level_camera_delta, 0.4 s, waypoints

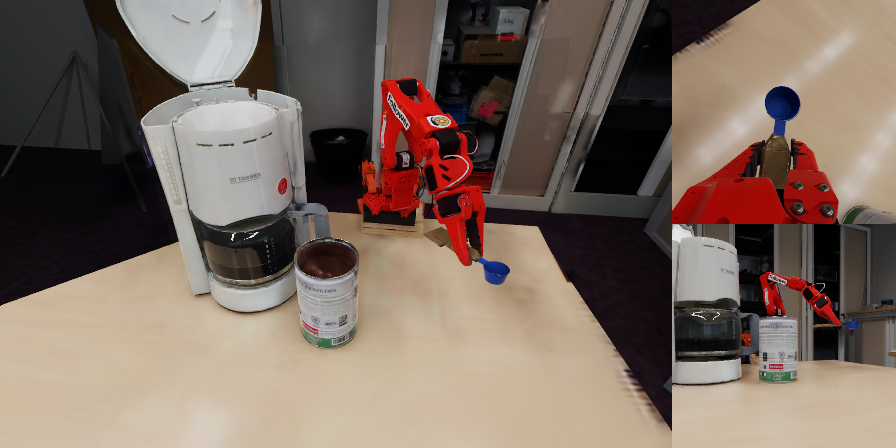R 173 322 386, 21 76 -62, -78 -25 -57, 21. Camera 453, -1 57 82, 100 2 0

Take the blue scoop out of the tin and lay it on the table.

R529564517500497490487
